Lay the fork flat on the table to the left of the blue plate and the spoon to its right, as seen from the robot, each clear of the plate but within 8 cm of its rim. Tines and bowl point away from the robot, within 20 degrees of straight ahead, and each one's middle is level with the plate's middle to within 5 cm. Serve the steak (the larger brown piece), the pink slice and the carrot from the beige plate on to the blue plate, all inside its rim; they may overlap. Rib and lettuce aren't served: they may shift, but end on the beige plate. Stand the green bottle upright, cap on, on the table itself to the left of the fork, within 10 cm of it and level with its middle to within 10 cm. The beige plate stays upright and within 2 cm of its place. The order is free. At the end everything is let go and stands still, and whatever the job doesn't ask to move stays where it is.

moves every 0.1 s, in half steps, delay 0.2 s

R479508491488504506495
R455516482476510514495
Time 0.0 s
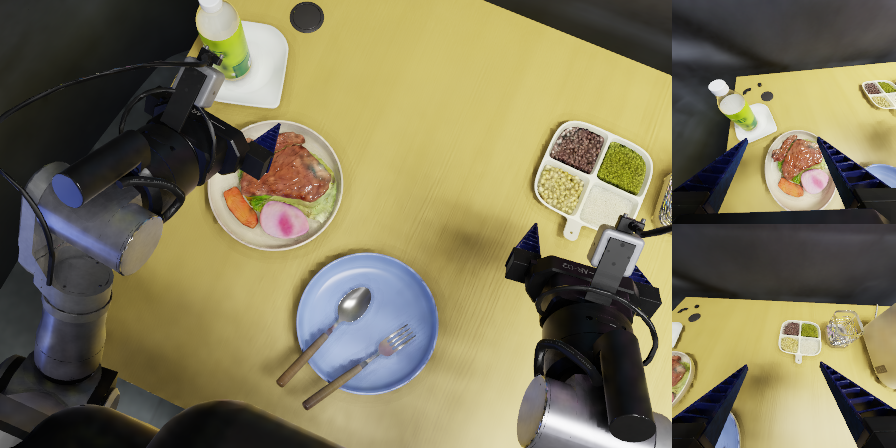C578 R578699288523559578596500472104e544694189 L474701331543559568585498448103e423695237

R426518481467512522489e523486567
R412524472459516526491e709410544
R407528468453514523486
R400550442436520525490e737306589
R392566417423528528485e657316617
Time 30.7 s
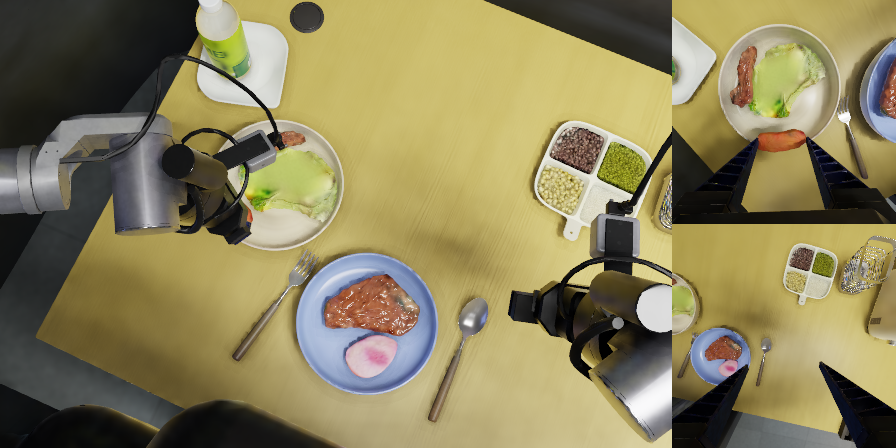C578 R572696268505595531599500486102e601623194 L469736305523596515555500417071e395652282

L591498401500496497490
L587498403501494498490e590574488
L588498401498496499490e602570482
L586500400498494499490
L584500406500494500490
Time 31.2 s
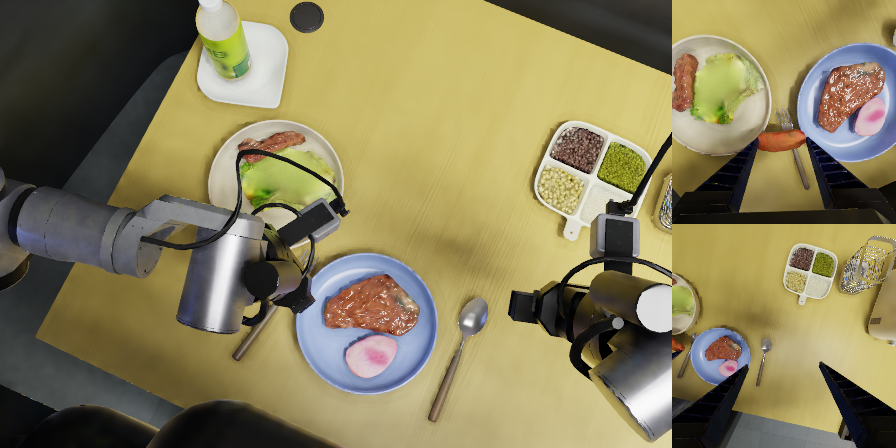C578 R572696268505595531599500486102e601623194 L490736281522596517561500421071e414667282

L584502403500494500490
L578508414502494501490
L571516419500494500490e602504472
L541532456e558492493
L514546489
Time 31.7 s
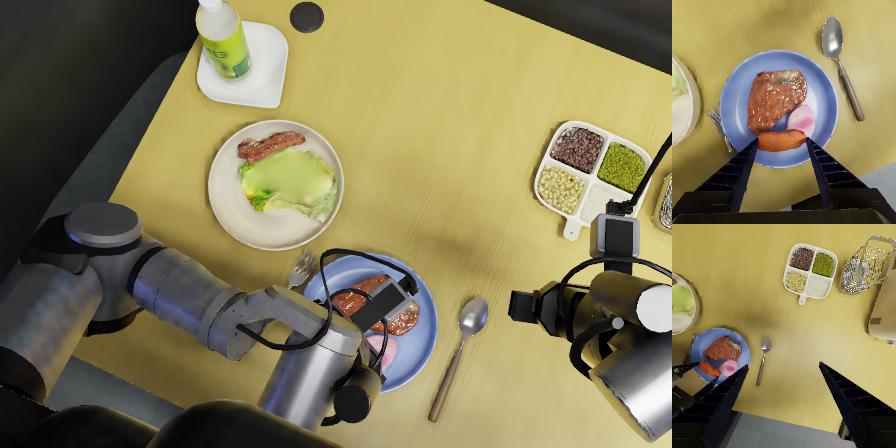C578 R572696268505595531599500486102e601623194 L512737256521596518567499425071e441679274

L500542503
L498532499
L500516500499500502514e506490508
L500504500500500503512e510488510
L500500503502502501510
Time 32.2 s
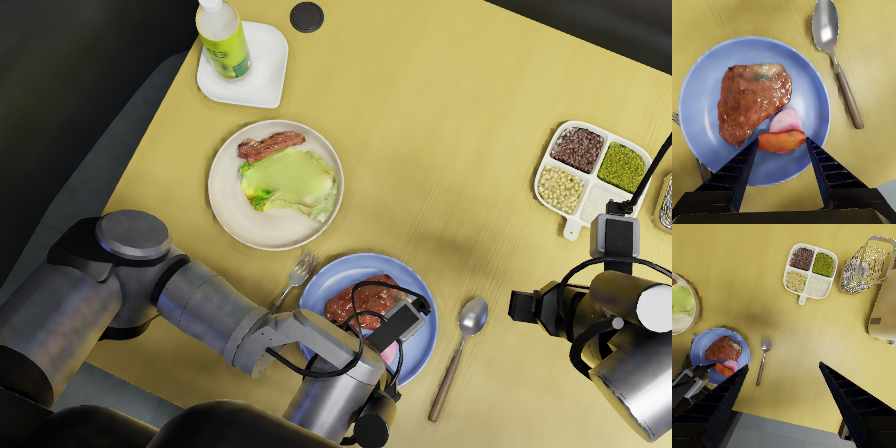C578 R572696268505595531599500486102e601623194 L515746252521596518567499426072e446678272

hold
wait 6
L497472497
L494442495
L481424520504498495500
L462422547506498492500e466450558
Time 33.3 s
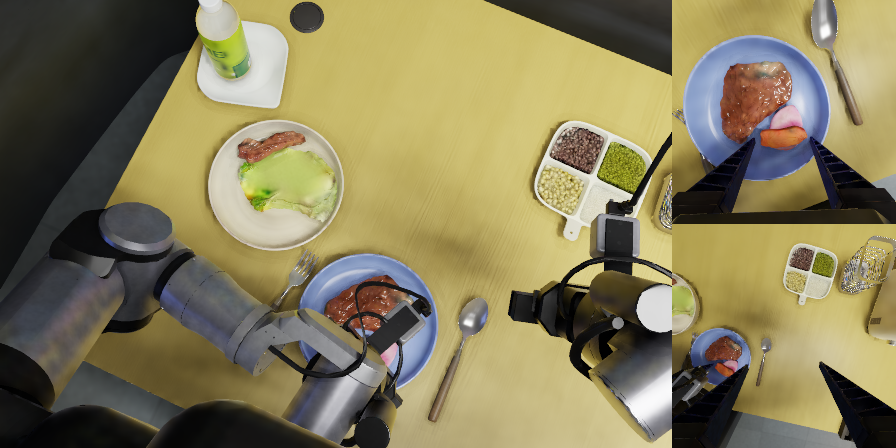C578 R572696268505595531599500486102e601623194 L514742252520596518566500425082e446676275

L447446578509498489500e429440568
L443468598514498486500
L434480603513496487506
L432482599510498488506
L432480602512496489506
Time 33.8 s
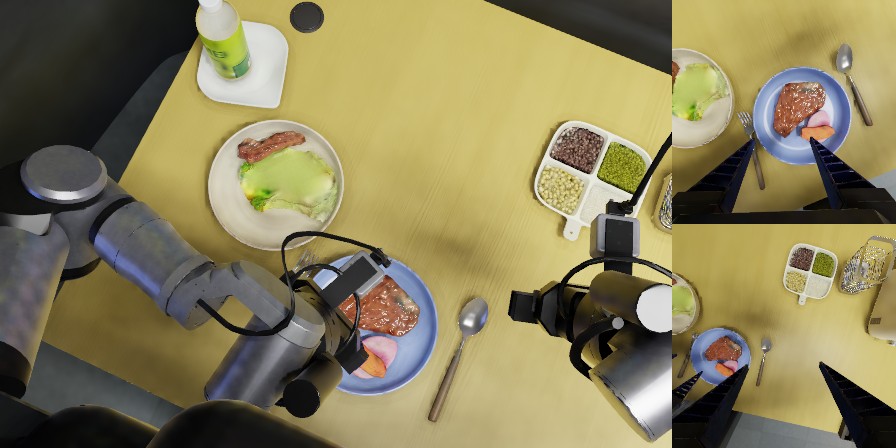C578 R572696268505595531599500486102e601623194 L502729270527593526568501427083e430664286

L431480601512496489500
L432482602513498487500
L431482604513496487500
L430482603512496489505
L429482607512496489505
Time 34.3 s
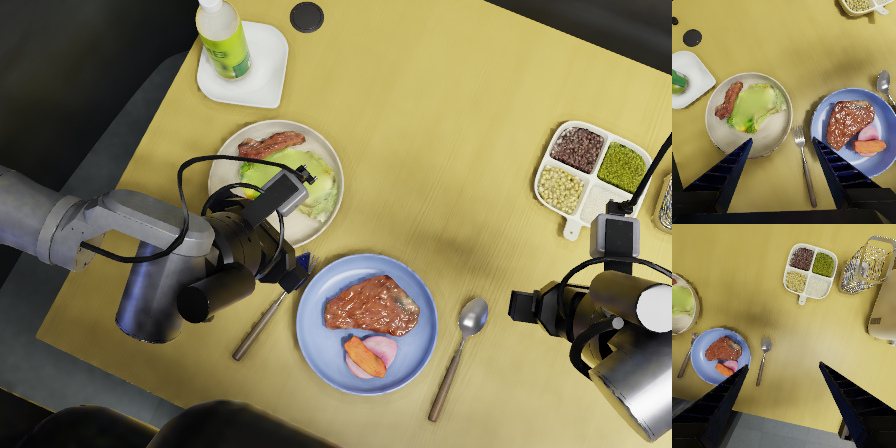C578 R572696268505595531599500486102e601623194 L485723297537585536569500428090e399648286

L427484608512494489505e434446457
L426484610512494489500e449454461
L424484609512494489500
L423484610513494490500
L426486607513496490505
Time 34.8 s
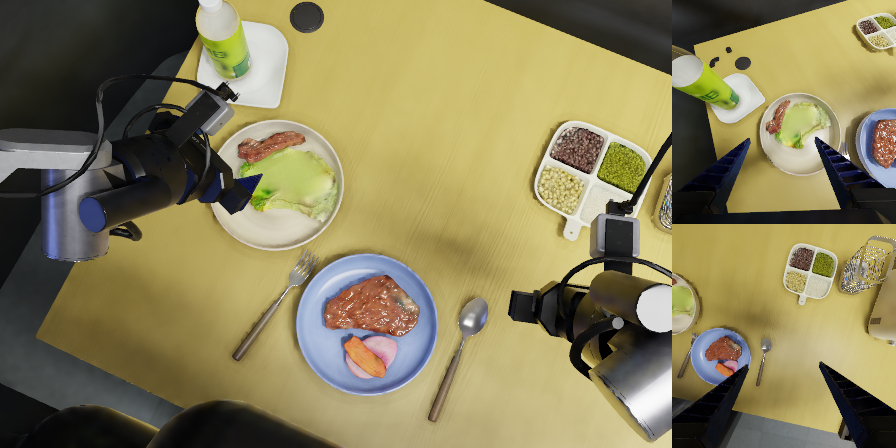C578 R572696268505595531599500486102e601623194 L469719321546577545571499429096e382633278

L424484609512496489505
L430488595510494490500
L441488586511494493500
L469494544505498497500
L487498516
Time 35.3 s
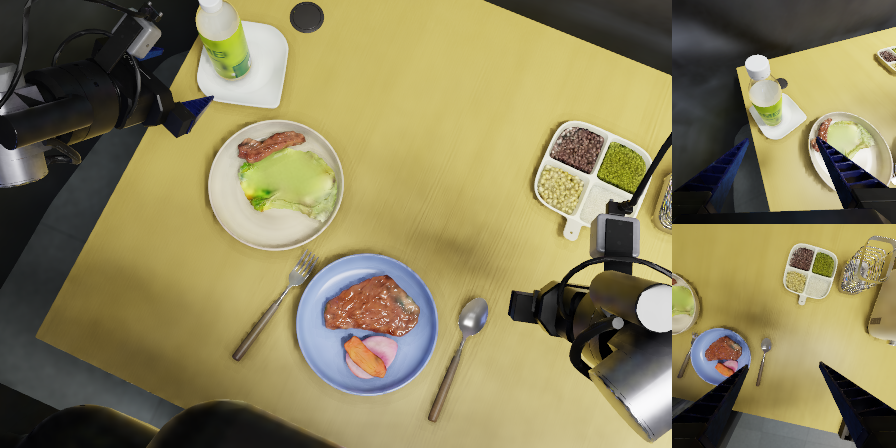C578 R572696268505595531599500486102e601623194 L452714348552566554572499431101e378626274

hold
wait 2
L512508517
L526514534
L539516547
L542518553
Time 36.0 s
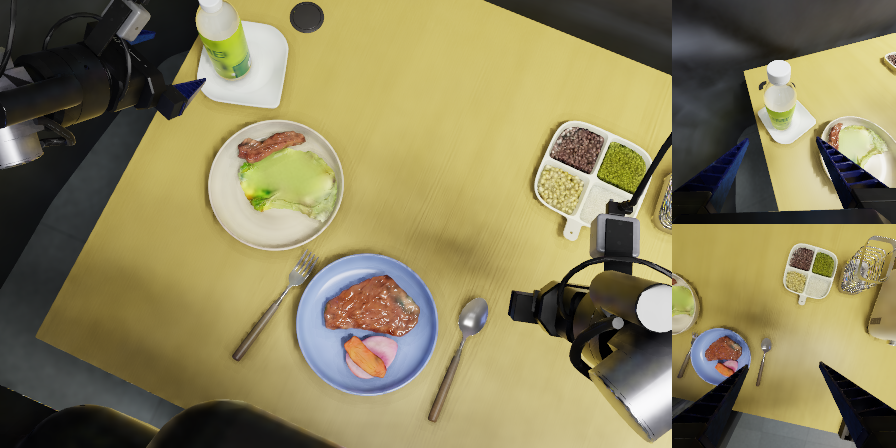C578 R572696268505595531599500486102e601623194 L449715356552564556573499432101e381626277

L531514541
L527512537
L530514540
L531512535
L523510532
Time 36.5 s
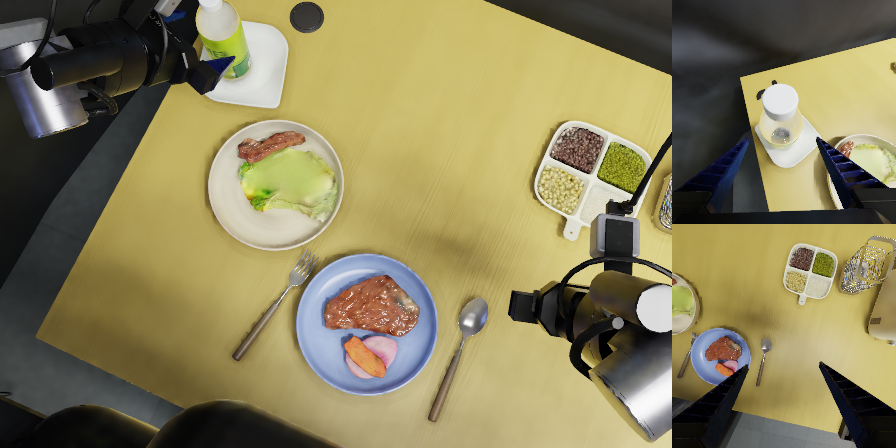C578 R572696268505595531599500486102e601623194 L459719366553564556573499432101e391630286

L512506517500500500460
L504500508500500500460
L497500503499498502460
L503500500500500500460
L501500498500500500460
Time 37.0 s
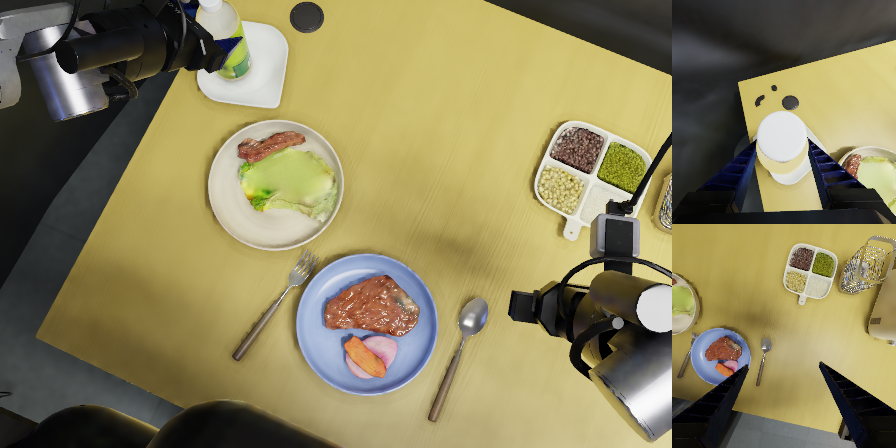C578 R572696268505595531599500486102e601623194 L463721371553564556573499432063e399630291

L501500498500500500460
L500500500500500500460
L497478500
L499454502
L503446503
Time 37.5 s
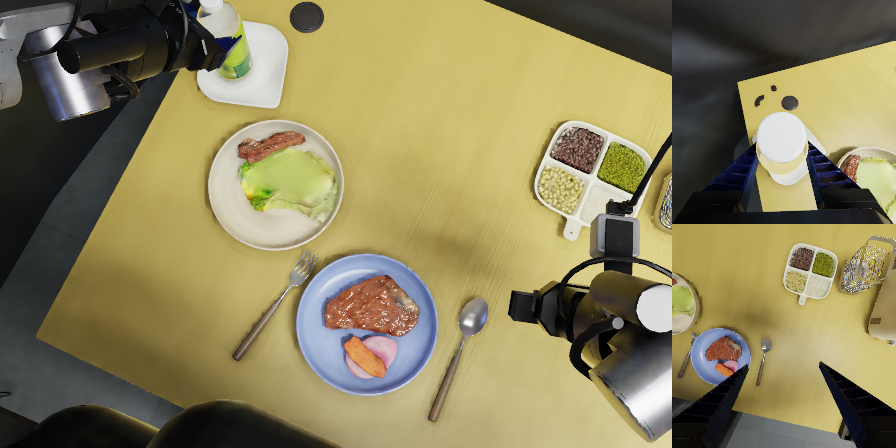C578 R572696268505595531599500486102e601623194 L463720371553564556573499432059e399629291

L504454498
L501476498
L503492500
hold
hold
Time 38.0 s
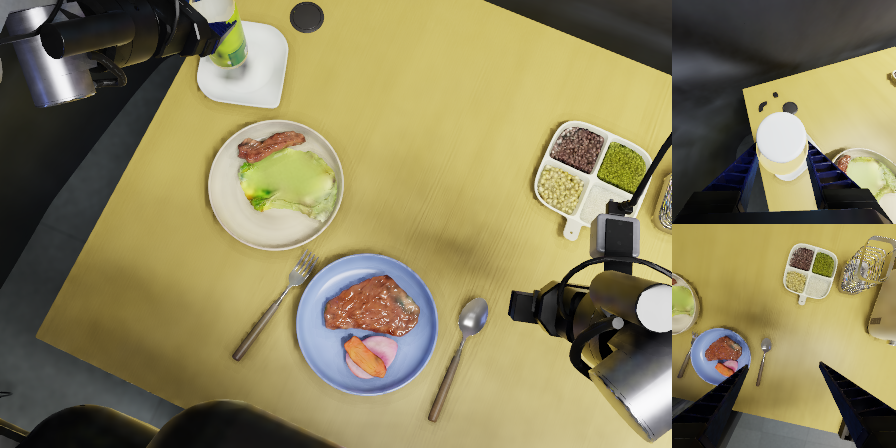C578 R572696268505595531599500486102e601623194 L463711371552564556573500432059e399620290

hold
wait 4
L498494470500506500490
L498488442500514500490
L498484408500520500490
L501480385500526500490
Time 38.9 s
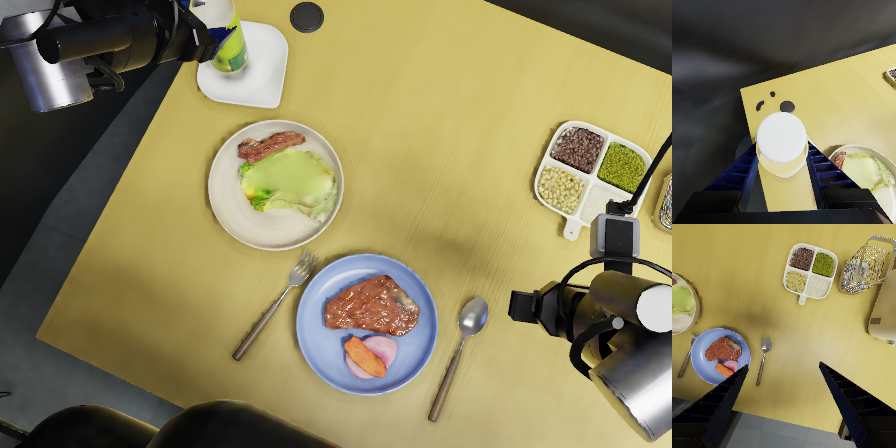C578 R572696268505595531599500486102e601623194 L463710367554564554571500430059e396619288

L501482375500528500490
L504482372500528500490
L505486370498528499490
L506490369498528499490
L508494370500528500490
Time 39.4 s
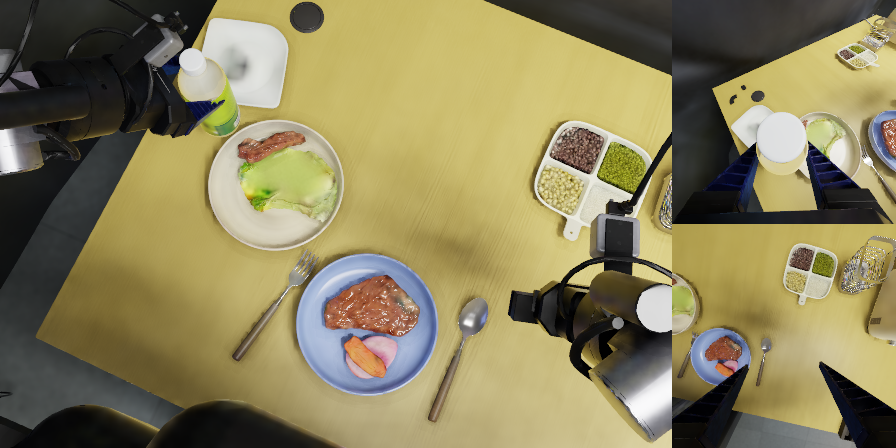C578 R572696268505595531599500486102e601623194 L462705337565564541553500415059e382613276

L511496370498528499490
L511506370498528499490
L512512371500528500490
L514514372498526499490
L515514373498524499490
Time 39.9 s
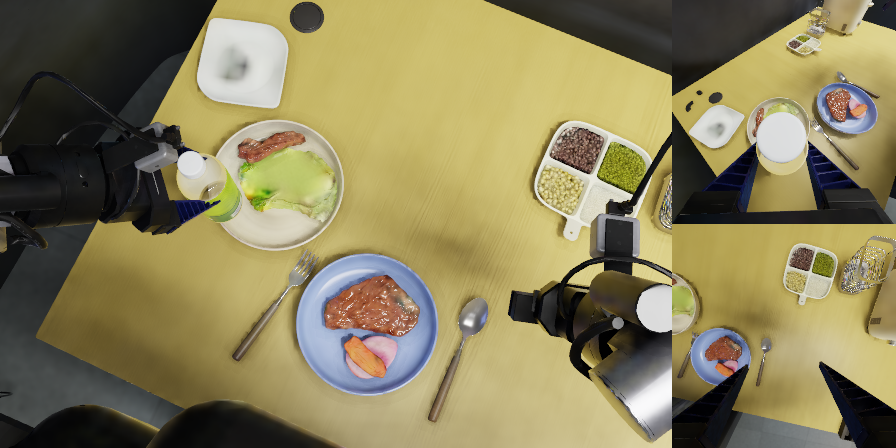C578 R572696268505595531599500486102e601623194 L464705307573564524531500405059e375609267

L511536404500516500490
L509554432501508498490
L505566463e508552532
L500576477e509560533
L496570489e507556526
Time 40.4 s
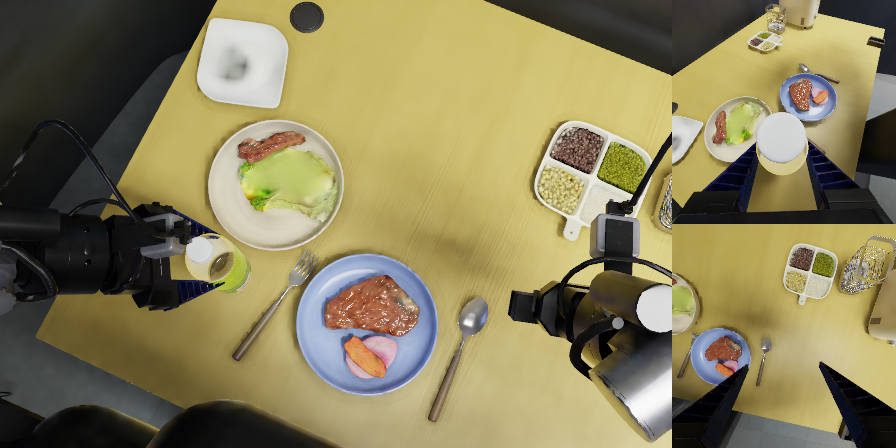C578 R572696268505595531599500486102e601623194 L467710282577564509512499401059e374611266

L494550495
L496520502499498502526
L497506503502500501526
L500502503502502501522
hold
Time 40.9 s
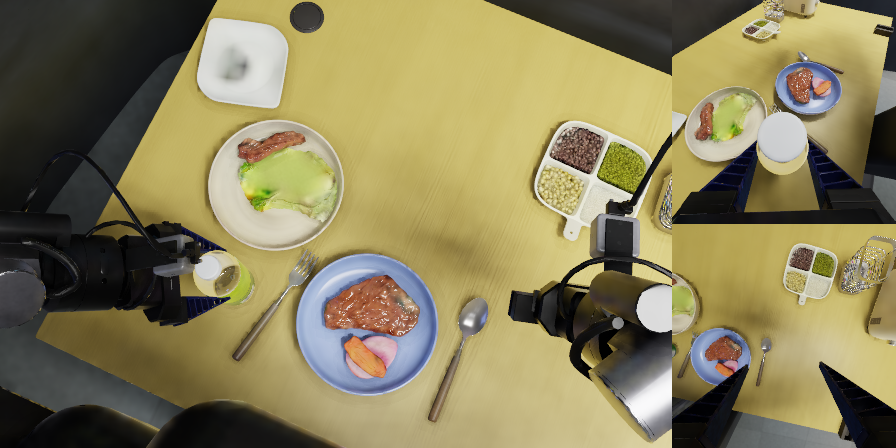C578 R572696268505595531599500486102e601623194 L467722279576564509513499401071e376621271

hold
hold
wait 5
L481484498500500500506
L463468495500500500506
L447460493500498500511
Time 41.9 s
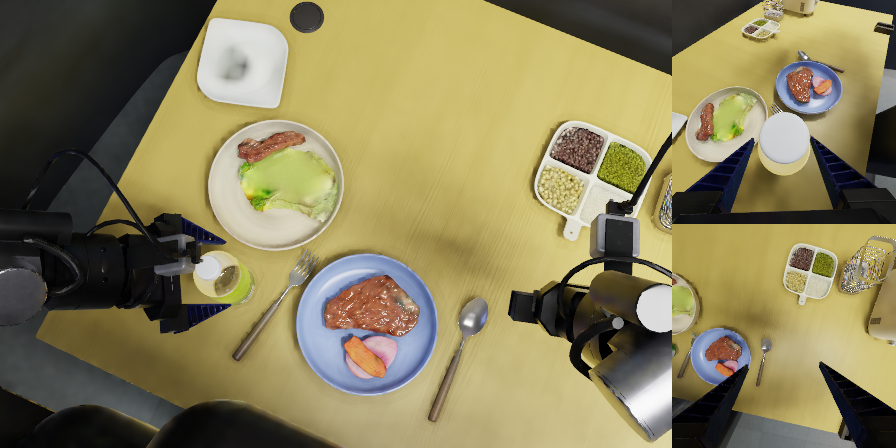C578 R572696268505595531599500486102e601623194 L467722279576565509512500401084e376621271

L445456491500500500509
L449460492500500500510
L455464495500500500506e496448461
L475482495
L494496498
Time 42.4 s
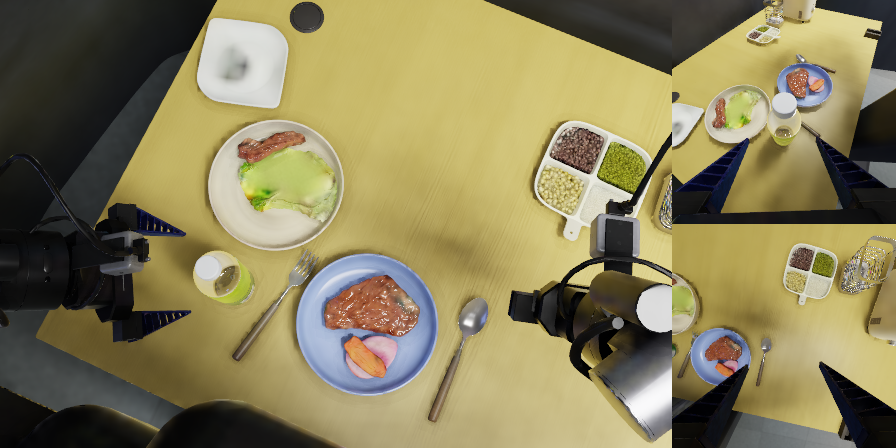C578 R572696268505595531599500486102e601623194 L456712278576564509512500401100e372607261

hold
hold
hold
hold
hold
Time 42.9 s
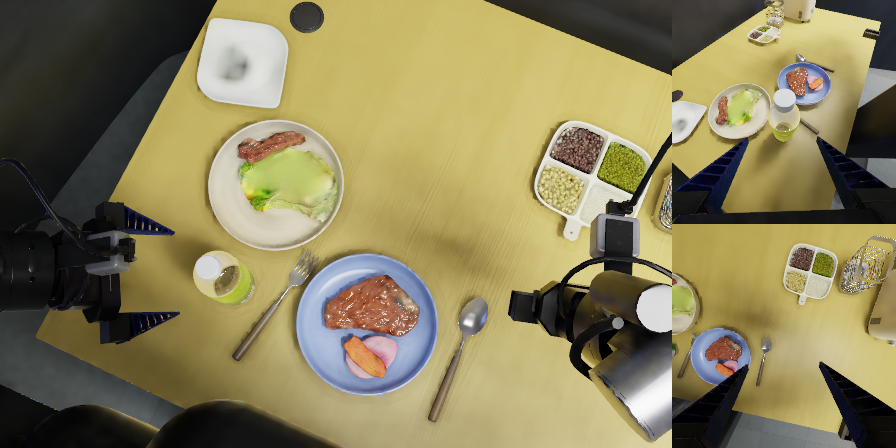C578 R572696268505595531599500486102e601623194 L453710277576564509512500401102e372604258

hold
hold
hold
hold
hold
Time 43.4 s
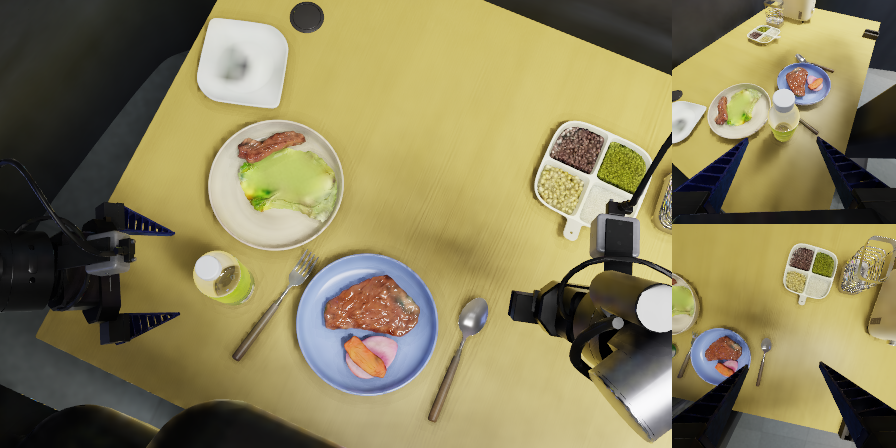C578 R572696268505595531599500486102e601623194 L453710277576564509512499401102e372604258

hold
hold
hold
hold
hold
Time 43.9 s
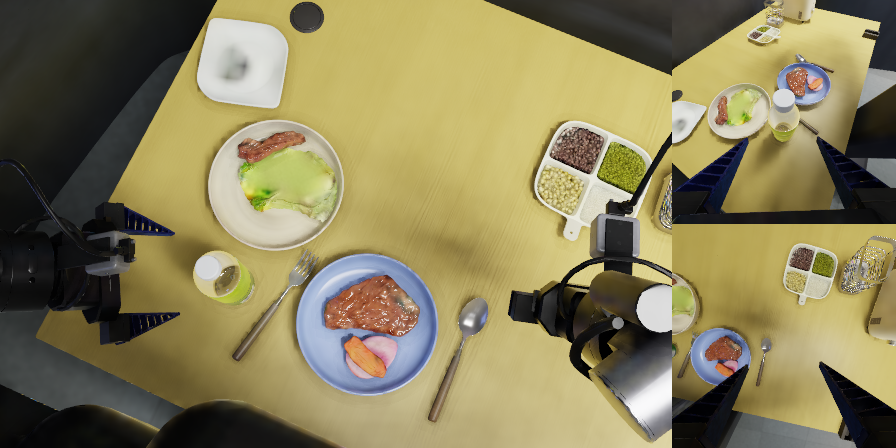C578 R572696268505595531599500486102e601623194 L453710277576564509512499401102e372604258

done
